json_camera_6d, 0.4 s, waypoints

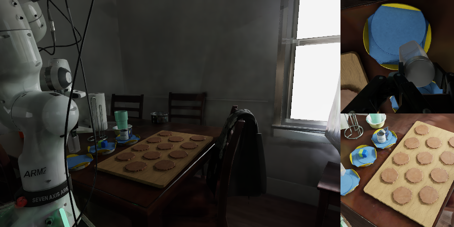R -472 97 992, 7 97 24, -74 -12 66, 45. Camera 437, -4 -98 -21
{"arm": {"position": [-0.472, 0.097, 0.992], "rotation": [-0.671, 0.222, -0.708, -0.739, -0.115, 0.664], "gripper": 0.045}}

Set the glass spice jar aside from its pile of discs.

{"arm": {"position": [-0.498, 0.079, 1.106], "rotation": [-0.682, 0.178, -0.710, -0.731, -0.113, 0.673], "gripper": 0.005}}
